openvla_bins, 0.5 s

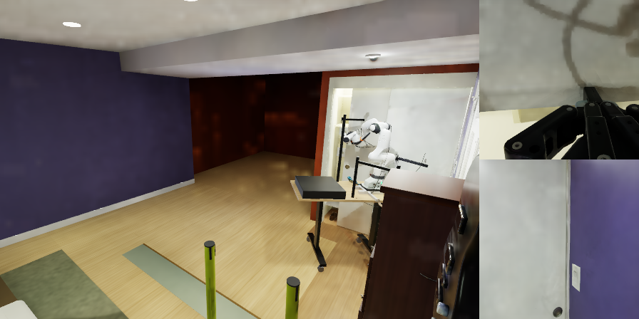R 1449 -281 3284, 44 -12 89, -5 99 16, 0. Camera 1067, 0 -96 -26

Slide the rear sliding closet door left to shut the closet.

104 123 147 129 128 128 0
